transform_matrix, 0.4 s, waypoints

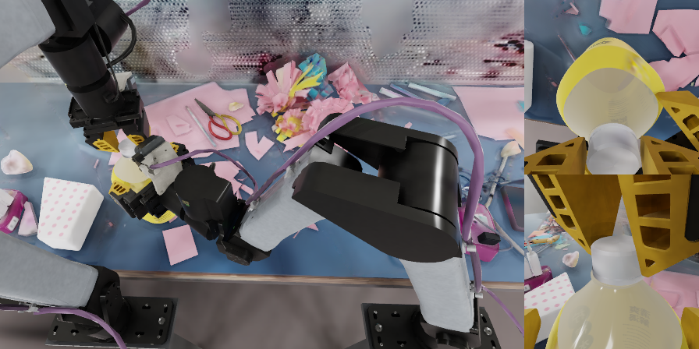R 225 232 158, 58 81 0, 81 -58 -1, 87. L 246 247 200, 3 0 -100, 23 -97 1, 31. Camera -83 -3 566, 59 4 -81, 3 -100 -2
right matrix: 0.008 0.814 0.581 0.225 -0.007 -0.581 0.814 0.232 1.000 -0.010 0.001 0.158; gripper: 0.087
left matrix: 0.972 0.234 0.028 0.246 0.234 -0.972 -0.001 0.247 0.027 0.007 -1.000 0.200; gripper: 0.031

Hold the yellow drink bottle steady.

right matrix: -0.008 0.822 0.570 0.235 -0.003 -0.570 0.822 0.239 1.000 0.005 0.007 0.144; gripper: 0.086
left matrix: 0.974 0.226 -0.008 0.243 0.226 -0.974 -0.001 0.248 -0.008 -0.001 -1.000 0.195; gripper: 0.000
